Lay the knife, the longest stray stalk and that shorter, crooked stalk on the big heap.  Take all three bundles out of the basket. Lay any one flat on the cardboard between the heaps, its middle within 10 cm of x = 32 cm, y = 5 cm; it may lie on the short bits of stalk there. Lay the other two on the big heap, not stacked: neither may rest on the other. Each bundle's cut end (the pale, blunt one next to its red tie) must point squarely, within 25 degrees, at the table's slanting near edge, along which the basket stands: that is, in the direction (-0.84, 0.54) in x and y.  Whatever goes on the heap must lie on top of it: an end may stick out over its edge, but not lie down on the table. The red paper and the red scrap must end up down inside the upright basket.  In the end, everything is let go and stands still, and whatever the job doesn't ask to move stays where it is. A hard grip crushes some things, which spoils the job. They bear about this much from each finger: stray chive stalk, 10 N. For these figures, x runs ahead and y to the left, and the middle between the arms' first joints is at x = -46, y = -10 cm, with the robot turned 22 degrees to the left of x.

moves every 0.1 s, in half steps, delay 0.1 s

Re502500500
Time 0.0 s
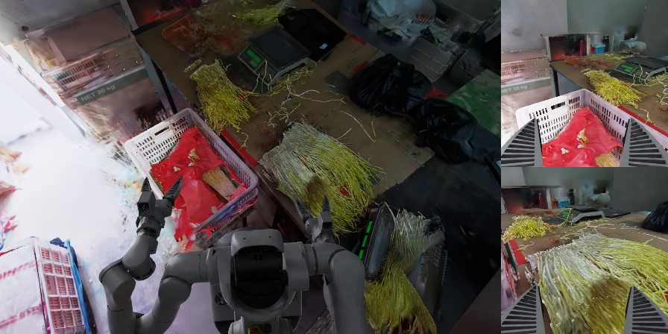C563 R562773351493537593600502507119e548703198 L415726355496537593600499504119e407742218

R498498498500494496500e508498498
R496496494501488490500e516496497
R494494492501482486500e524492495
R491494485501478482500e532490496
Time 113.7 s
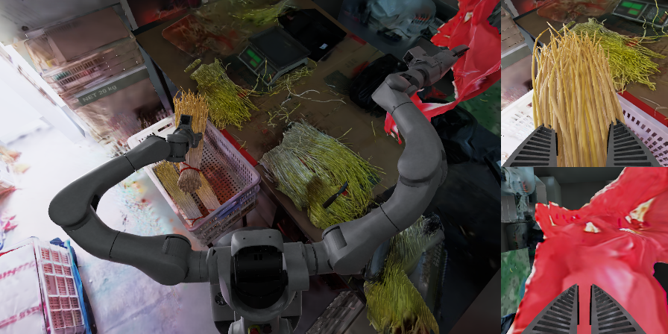C563 R685660446584504555505400499016e610656322 L430745419492574567598516494073e385655302

L504496500
L504496500
L504496500
L504496500
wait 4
L502498504e506496506
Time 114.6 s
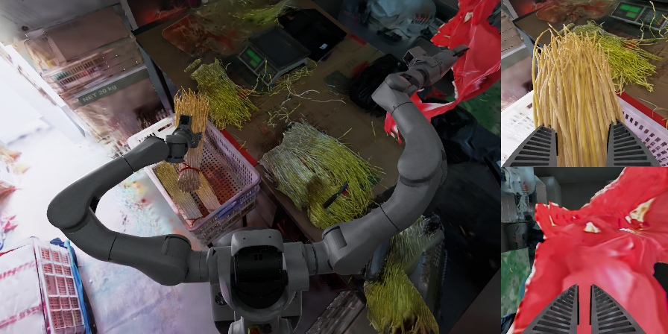C563 R685660446584504555505400499016e610656322 L431744419493573568599516493073e385655301

L509498519502504506490e515490521
L522496537501508510490e528482542
L543500557503514514490e543478563
L572510566503520518490e557480581
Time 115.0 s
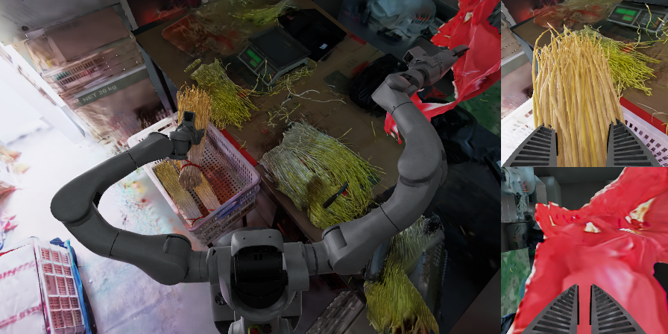C563 R685660446584504555505400499016e610656322 L435742424493572569597520489073e388653306

L614520571503528516490e575488596
L660534567501534514490e588502607
L707552552499540510490e602518614
L753570526498546504490e614538615
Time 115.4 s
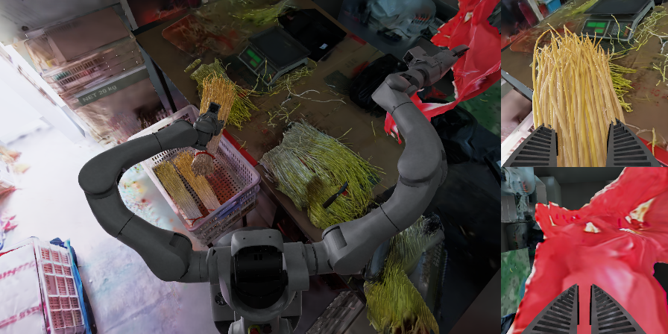C563 R685660446584504555505400499016e610656322 L461743439501568573591529471073e403652324

L789588490494550498490e620556607
L813588456493550490490e627572597
L695564459492530492490e579550557
L696558435491528487490e578558544
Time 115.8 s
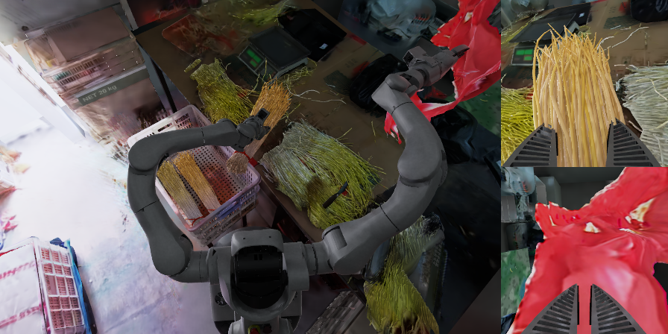C563 R685660446584504555505400499016e610656322 L515755437527569567578525443073e425661343

L748544410489534479490e598574546
L693536413489528483490e572556532
L672538402487524485490e571558524
L699516389487524477490e583570521
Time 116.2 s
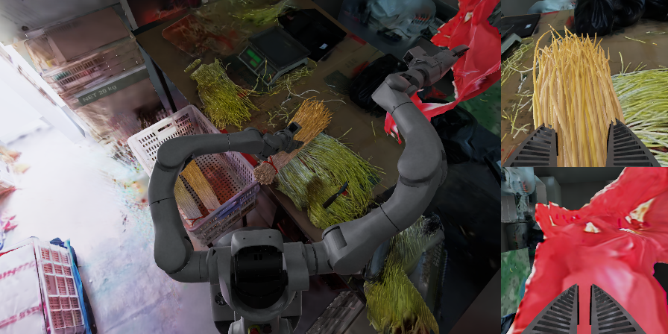C563 R685660446584504555505400499016e610656322 L554761422546569556568513428072e440672350

L729508349482530471490e589576515
L680506362481524477490e576566506
L628496399485516483490e556550501
L576498436491510489490e534532498
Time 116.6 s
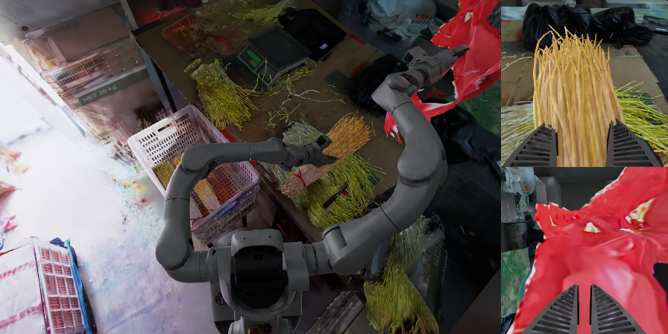C563 R685660446584504555505400499016e610656322 L591760399566564540556495417072e453684352

L530504470496504496490e514514499
L509502490
L504500498
L504502498
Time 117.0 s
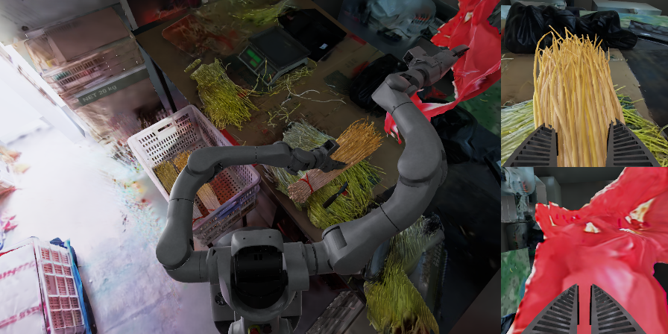C563 R685660446584504555505400499016e610656322 L597760393569563537553491416072e457688352

L502502498
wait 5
L502542502e506522500
L502618502e514564501
L500642494e514578501
L501580488e508546498
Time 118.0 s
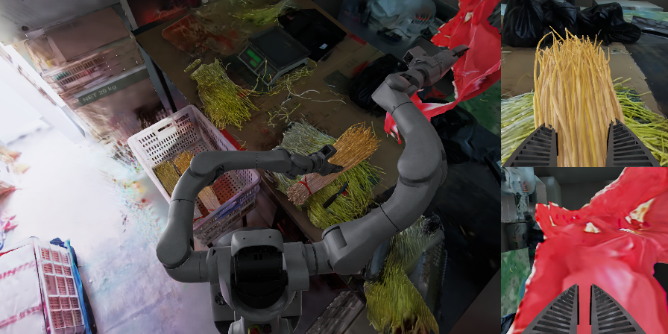C563 R685660446584504555505400499016e610656322 L597774394568563537553493416072e458693352

L506514492
L502506494
L500504494
L500504494
L500504496
L500502496
L500502496
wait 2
L500502498500500500531
